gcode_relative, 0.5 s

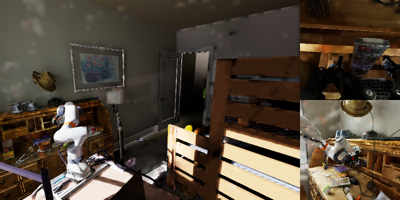R 840 -305 181, 68 -17 -72, 20 98 -4, 75. Camera -1104 565 919, 52 -83 -23, -85 -53 0

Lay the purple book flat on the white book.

G91 G1 X-6.8 Y1.9 Z6.0 A0.0 B0.0 C0.0 S74.0
